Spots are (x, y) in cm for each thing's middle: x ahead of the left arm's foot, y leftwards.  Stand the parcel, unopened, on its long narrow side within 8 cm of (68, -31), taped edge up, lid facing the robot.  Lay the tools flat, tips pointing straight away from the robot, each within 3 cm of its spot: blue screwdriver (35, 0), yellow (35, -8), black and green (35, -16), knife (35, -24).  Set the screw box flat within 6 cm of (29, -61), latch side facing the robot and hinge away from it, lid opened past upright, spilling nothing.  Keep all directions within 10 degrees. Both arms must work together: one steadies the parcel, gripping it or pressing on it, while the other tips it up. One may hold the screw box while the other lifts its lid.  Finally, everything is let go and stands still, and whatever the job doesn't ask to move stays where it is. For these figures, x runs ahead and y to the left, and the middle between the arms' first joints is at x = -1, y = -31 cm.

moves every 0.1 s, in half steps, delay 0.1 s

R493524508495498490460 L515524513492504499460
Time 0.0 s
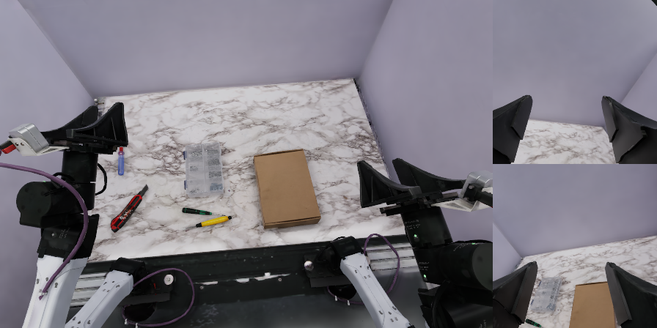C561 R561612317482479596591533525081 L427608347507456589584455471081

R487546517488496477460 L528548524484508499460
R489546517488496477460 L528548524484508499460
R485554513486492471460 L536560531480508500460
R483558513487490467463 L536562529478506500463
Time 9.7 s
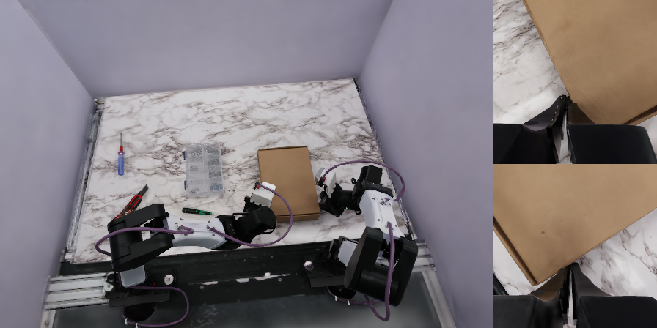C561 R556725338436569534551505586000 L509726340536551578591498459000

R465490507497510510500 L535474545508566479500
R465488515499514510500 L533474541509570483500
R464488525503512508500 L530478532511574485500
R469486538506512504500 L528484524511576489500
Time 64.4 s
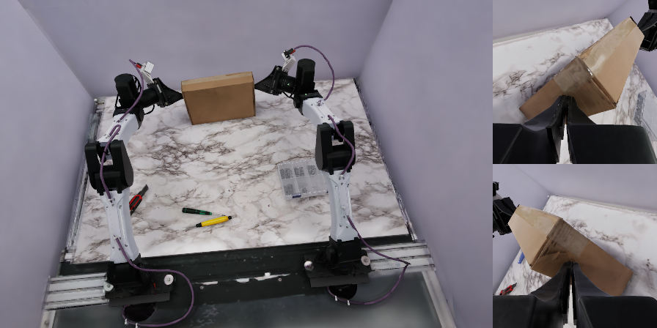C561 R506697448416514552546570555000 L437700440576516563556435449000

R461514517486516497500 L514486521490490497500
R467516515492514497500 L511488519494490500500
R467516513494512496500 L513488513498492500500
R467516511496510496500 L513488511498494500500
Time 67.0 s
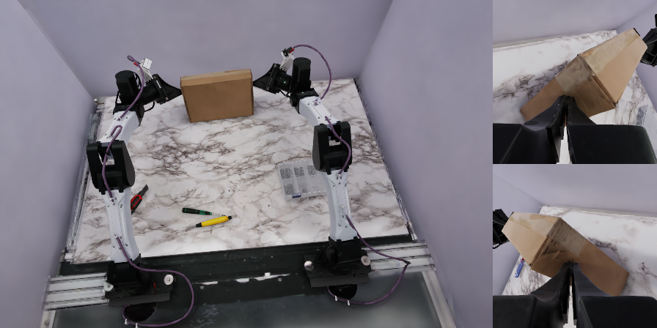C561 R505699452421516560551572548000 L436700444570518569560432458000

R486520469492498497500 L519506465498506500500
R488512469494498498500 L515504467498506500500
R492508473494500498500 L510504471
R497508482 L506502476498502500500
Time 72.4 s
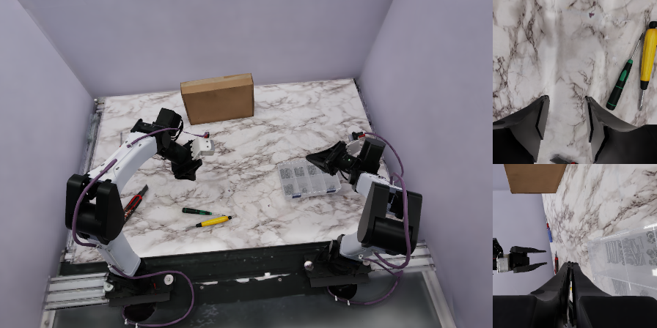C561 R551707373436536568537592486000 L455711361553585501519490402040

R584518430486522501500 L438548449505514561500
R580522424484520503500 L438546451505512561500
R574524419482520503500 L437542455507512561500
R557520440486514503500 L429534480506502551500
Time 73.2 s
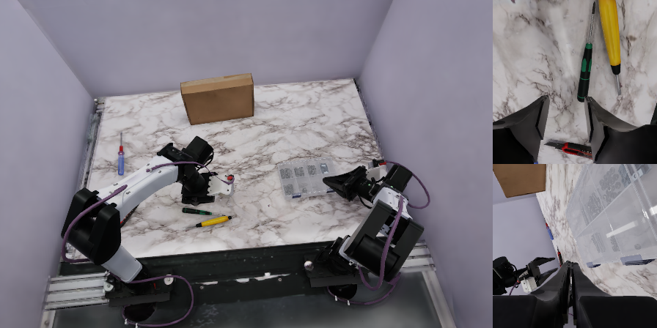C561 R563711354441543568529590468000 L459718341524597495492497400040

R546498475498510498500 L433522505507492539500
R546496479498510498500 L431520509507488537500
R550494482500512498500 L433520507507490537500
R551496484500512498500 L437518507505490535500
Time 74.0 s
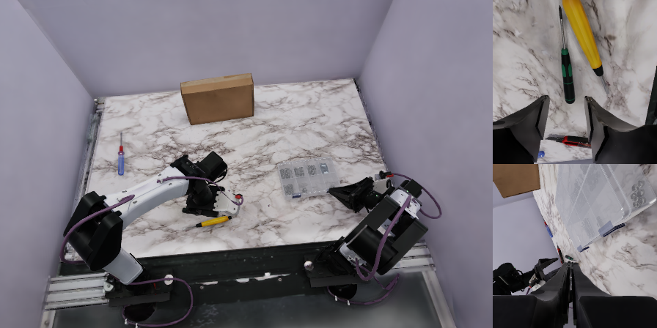C561 R567712346442545567527589463000 L460720334512599496482498402040

R545494493500512498500 L434514517506486531500
R542496497500510496500 L434514523506484529500
R540496501500510496500 L434512527506482527500
R540496503502512496500 L434512529506482525500
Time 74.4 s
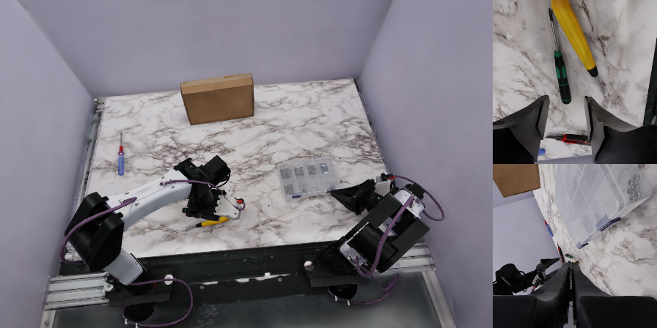C561 R568712344442545567526589463000 L460720332509600496480498402040

R542496503502512496500 L434512529506482525500
R542496503500512496500 L436512529506484525500
R536496503500510496500 L442510526504486522500
R522498502500506496500 L452508522505488518500
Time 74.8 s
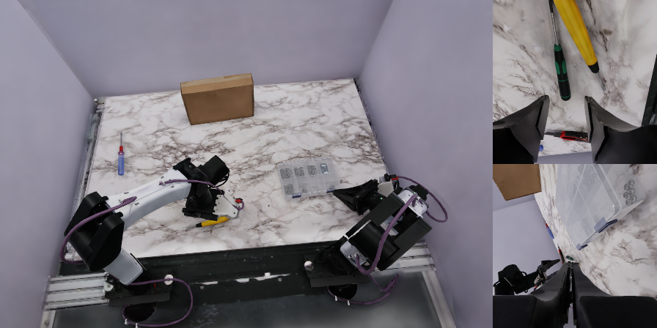C561 R571712345444545569526589462000 L457721333506600497483498401040

R510502499 L467510515503494514500
R504504498 L481510509501498510500
R502504498 L492508503500500506500
L498504502
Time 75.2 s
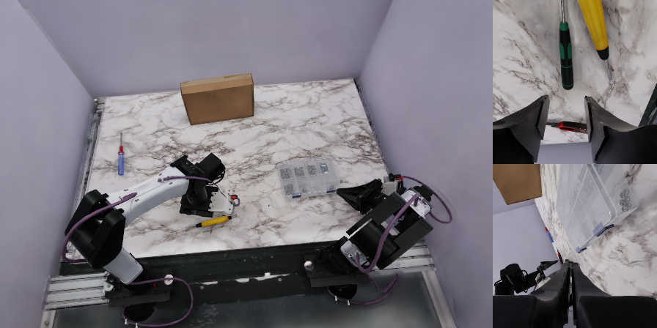C561 R573711345446545571526589463000 L452721335499600499487499401040

hold
hold
hold
hold
hold
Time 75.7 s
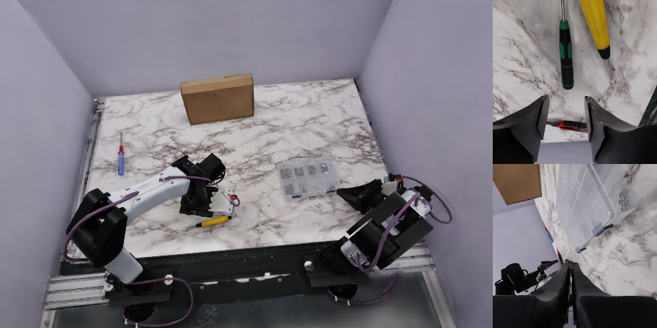C561 R573711345446546570526589463000 L452722336498600499487499401040

hold
hold
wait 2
R496522500 L510524507504502496500
R494544498 L517550515507502492500
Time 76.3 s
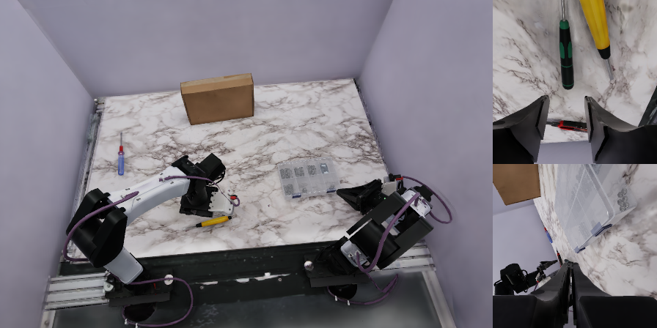C561 R573712345446546570527589462000 L452722336498600499487499401040

R492566497 L517572515506502494500
R486578495 L517582515504502494500
R492580499 L513570511502502496500
R496578504 L510554507502502498500
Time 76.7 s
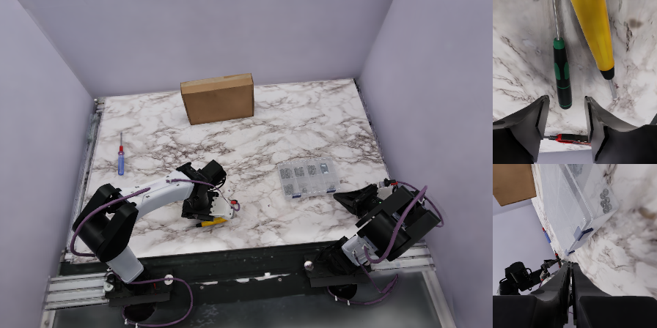C561 R572720344445546569524589461000 L451732335497600498487497401040

R497576512504500494500 L511530509504502496492
R496574520504500494500 L511516511504502496492
R497550518504500494500 L511512509504502496469
R497528514504500494500 L510512503500502496475
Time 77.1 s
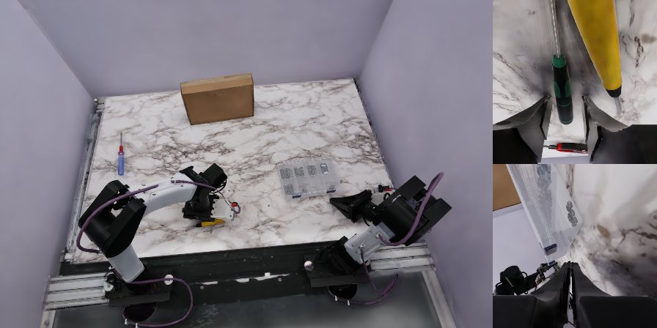C561 R571731345445546570524589460000 L452736336497600499487498401029

R497510510504500494500 L508512501500502498484
R494504504 L506510498498502498492
R488504499 L506510498498502498492
R484504497 L506510500498502498492
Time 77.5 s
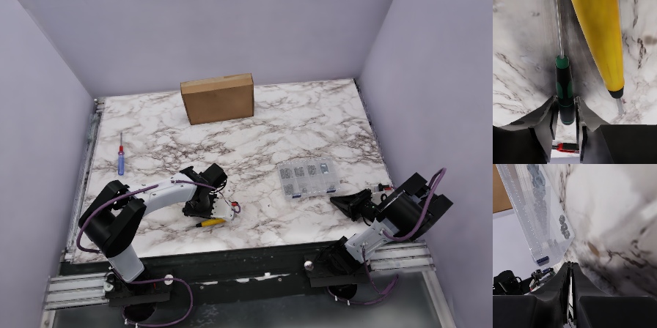C561 R573733347447546571526589462000 L452736336497600499487499401017

R486502495 L506496498
R492500497 L506482498
L506466498
L506452500
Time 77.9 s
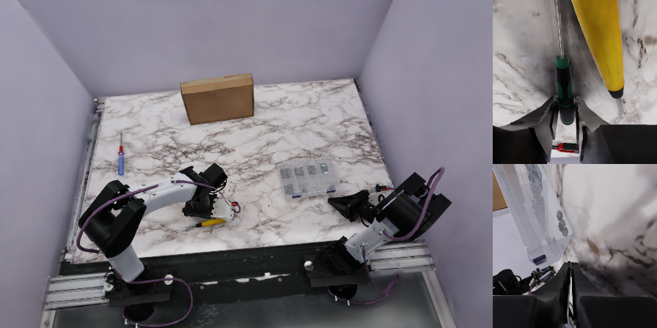C561 R571734346446546570525589461000 L452736336497600499487499401017

L510442503
L512444507
L511440511506502494490
L511440511506502494490
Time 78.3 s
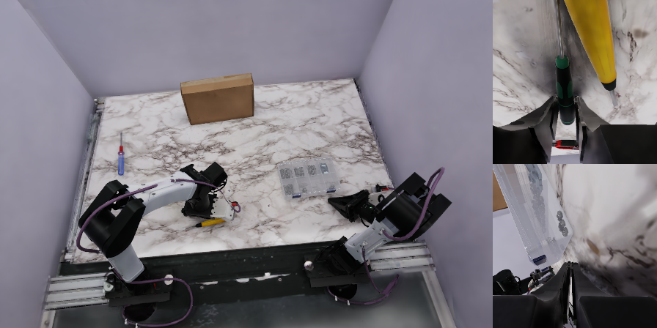C561 R571734346446546570526589461000 L452734335496600496487495401017

L511436513508502495490
L513436515509502493490
L511438515509502493490
L511438513508502495490
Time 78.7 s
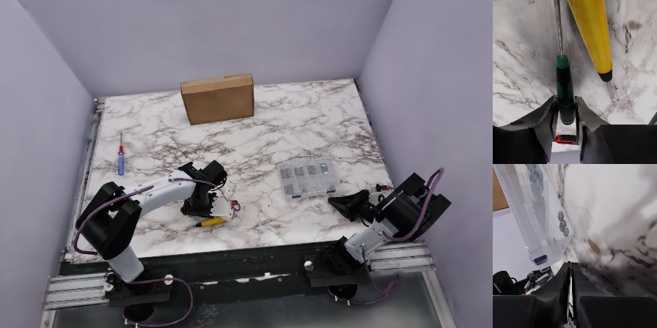C561 R571734346446546571526589461000 L452731335496600496487495401017

L511442513508502495490
L511448513508502495490
L509454513508500495490
L509456513508500495490
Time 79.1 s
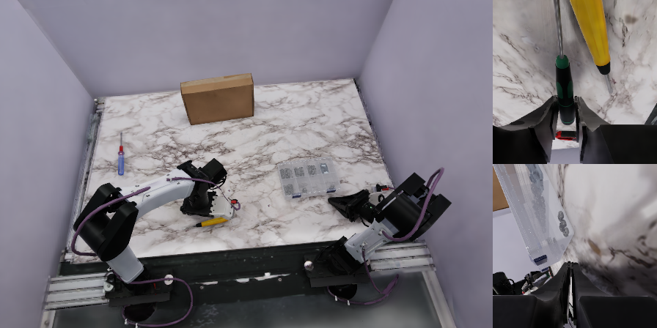C561 R571734346446546571526589461000 L452729335496600496487495401017

L511456515508500495490
L511462515508500495490
L505476508504500496490
L498494500
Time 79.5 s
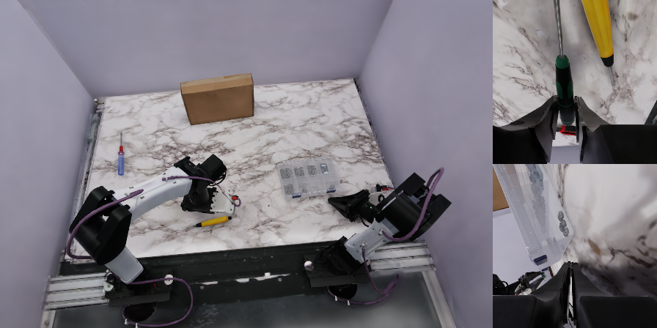C561 R571734346446546571526589461000 L453724337499600499487499401017

L496504496
L498504498
L500504500
L500504502
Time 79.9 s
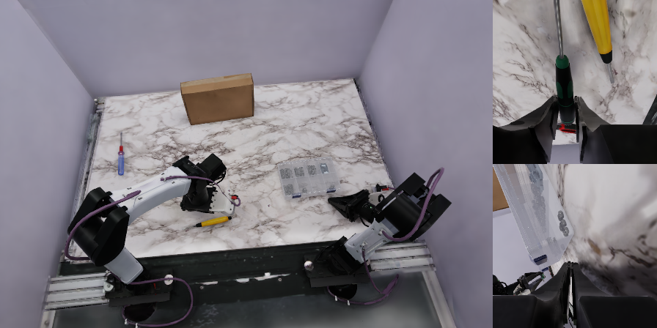C561 R571734346446546571526589461000 L453723336499600499487499401017

L500504502
L502504500
L502504500
L502504500
L500504500
L500504500
L498504500
R499500512 L497504508500486500490
R496500524 L495502516500470500490
R498500532 L494500524500456500490
R503500534 L492498527500446500490
R512496529502504496500 L492496527502442500490
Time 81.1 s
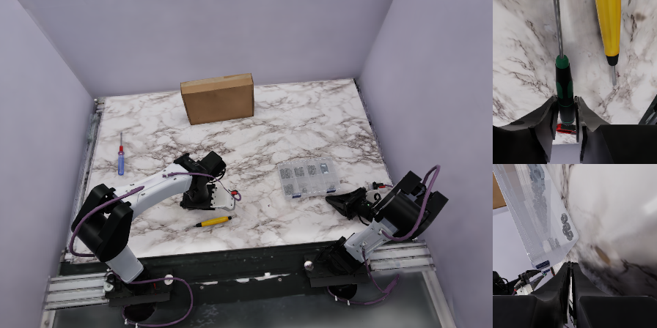C561 R569733348444546569525589461000 L452724339498600499497498400017

R512494523502506496500 L492498523500442500490
R511480517502504496500 L492498523500440500490
R511468517502504496500 L490498523500440500490
R509452519 L490498521500440500490
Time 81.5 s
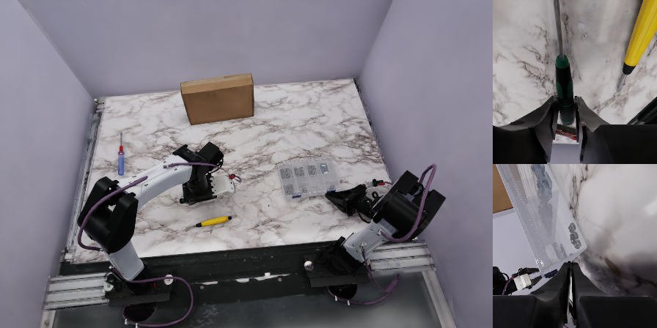C561 R569732351445546570525589461000 L451724343499600499522499403017

R506442521 L490496521500440500490
R506430525 L492496521500440500490
R510422529 L492496521500440500490
R509412539 L492498521500440500490
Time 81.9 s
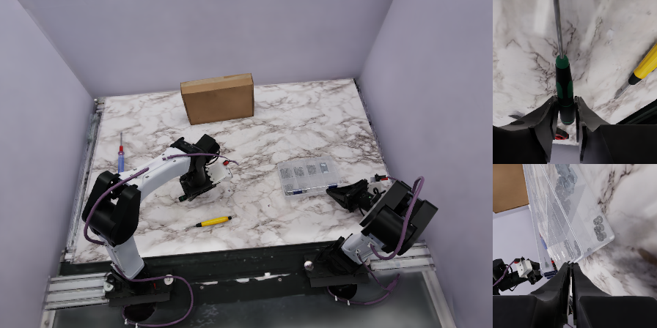C561 R569724352446546570526589462000 L450724347499600499547500412017

R506410547 L492498521500440500490
R507434539 L495498514500454500490
R506438547 L497498516500454500490
R508440555496504502500 L497496516500452500490
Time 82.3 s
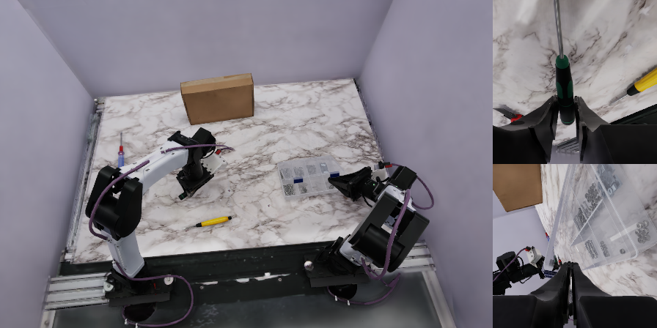C561 R568713357445546570527589463000 L448724350499600499566500425017

R508450551 L497496516500460500490
R511442565504504496500 L495498518500456500490
R510446575502506496500 L495498518500452500490
R511454565504506496500 L497498514500462500490
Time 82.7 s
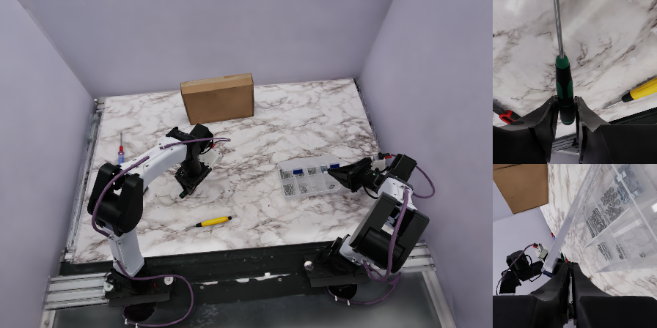C561 R567707362444547568525588460000 L448724352499600498579500438017

R512456583506506494500 L495498518500458500490
R513464591506508496500 L494498520500454500490
R514474581504506494500 L497498518500460500490
R513474593508506495500 L497500518500456500490
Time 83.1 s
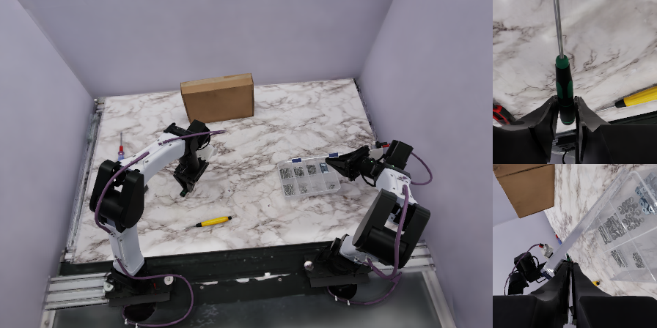C561 R565703371443548567525588458000 L447724355499600498588500453017

R516476602511508493500 L495500518500452500490
R515482587511506493500 L499500514502462498490
R513488595511506493500 L497502518502458498490
R514494601513508493500 L497506518502454498490
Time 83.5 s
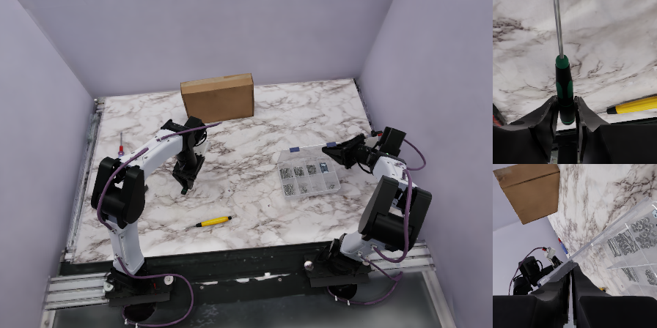C561 R563702380443548566524587457000 L446724357499600498595501470017

R515494589513508493500 L499506518502460498490
R515504595513508491500 L498512520502456500490
R515508595513508491500 L500514520502452500490
R514514601515506491500 L502526520504450498490
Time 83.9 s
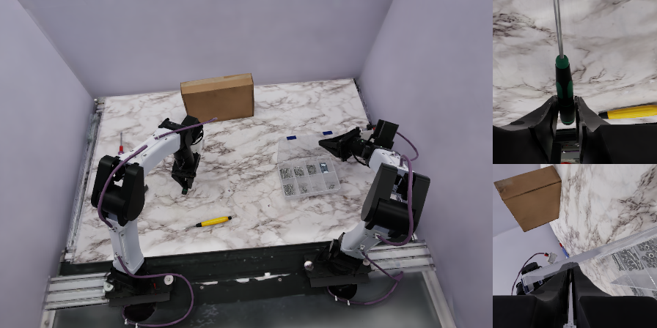C561 R562705388443549566524587456000 L445726358499600496599501487017

R513520597515506491500 L502536520504452498490
R516516579515506493500 L503548518506464498490
R517506567515508491500 L501560510504476498490
R521482542517506491500 L500552500500484500490
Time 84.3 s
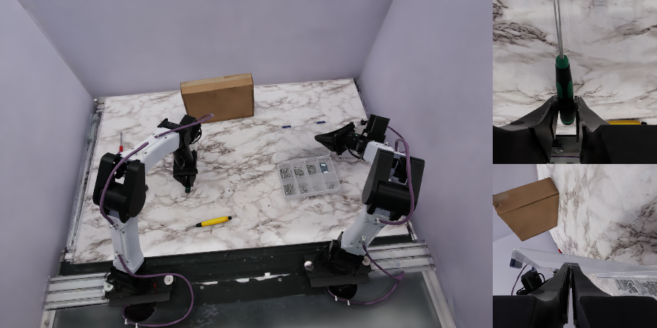C561 R561711397443550566524586455000 L445729361499600498600501504017

R523462520517506491500 L498538498500490500490
R525446490515506493500 L498520500500492500490
R527432466515504493500 L498512498502492500490
R525440468513504493500 L496512494500492500490
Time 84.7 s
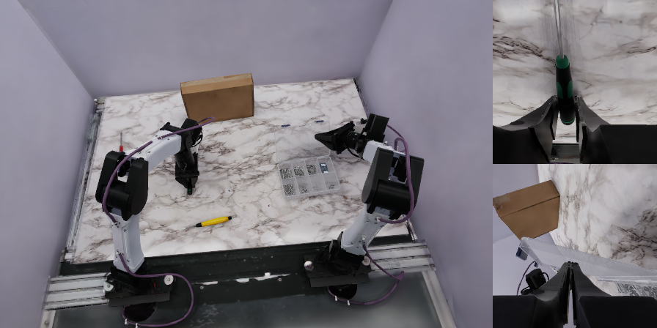C561 R561709397444549567524587456000 L446734361499600498600501507017

R525454458510502495500 L496512494500492500490
R521472458506500496500 L496508494
R516484449 L496504498
R515482461506498498500
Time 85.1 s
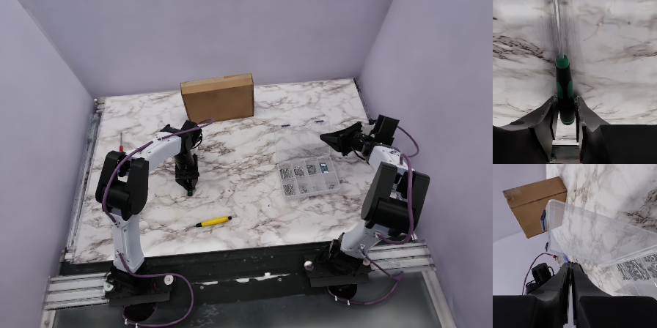C561 R564702391447549569525587458000 L446735360499600498600501510017

R512478469510498497500
R512480475510496497500
R512484475508496497500
R514484479508498497500
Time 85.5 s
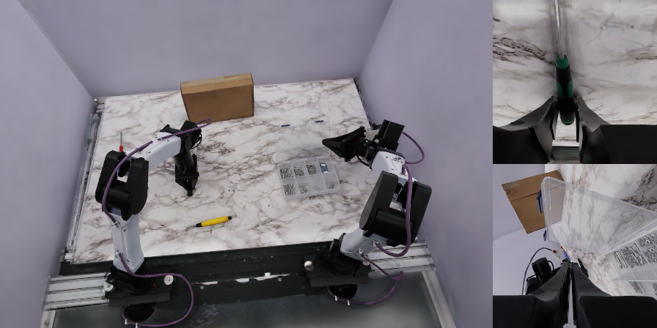C561 R565700385447549569524587457000 L445736361499600498599501511017

R512486481508498497500
R510486481508498497500
R511486483508498497500 L500496500
R511486485508498497500
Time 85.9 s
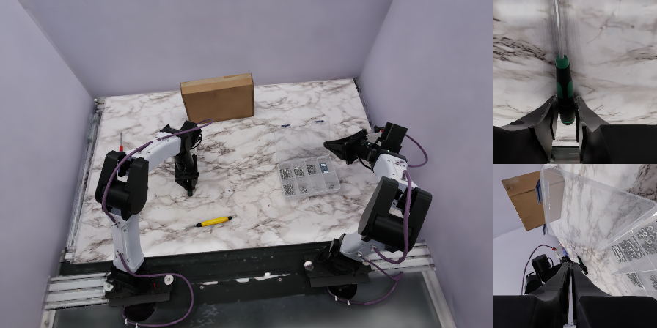C561 R565699382447549569525587457000 L445736361499600498599501511017

R511488491508498497500
R510490495508498497500
R510492499508498497500
R510492501508498497500
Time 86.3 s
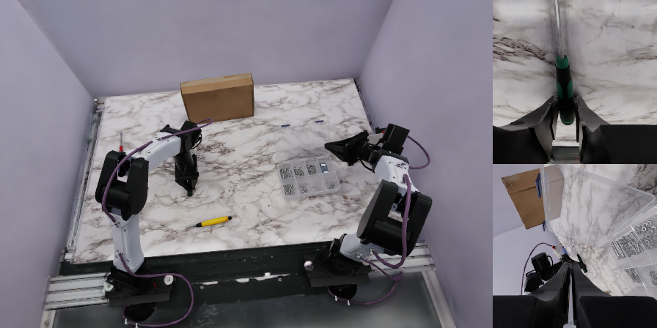C561 R565699380447549569525587457000 L445736361499600498599501511017

R510492503510498497500
R510492503510498497500
R510492503508498499500
R508492505508498497500
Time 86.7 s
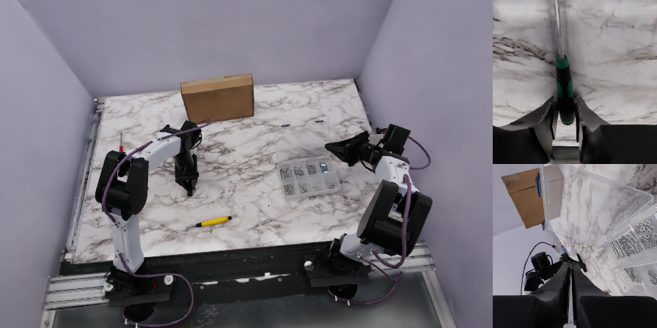C561 R566699380446549569525587458000 L445736361499600498599501511017

R504492504506498498500
R502494506
R502496504
R502498504
